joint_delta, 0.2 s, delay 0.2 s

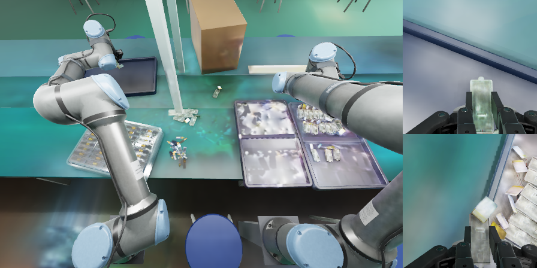R joints -91 -118 -99 -44 69 65, 645 -540 91, 14 -36 -92, -93 -37 0, 22. L joints -69 -151 -48 -43 94 -7, 933 544 74, 42 23 -88, 48 -88 0, 23. Camera 77 -2 766, 45 1 -89, 0 -100 -1

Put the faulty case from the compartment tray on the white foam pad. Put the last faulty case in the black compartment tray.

R359448581470500496478 L500500500500500500477
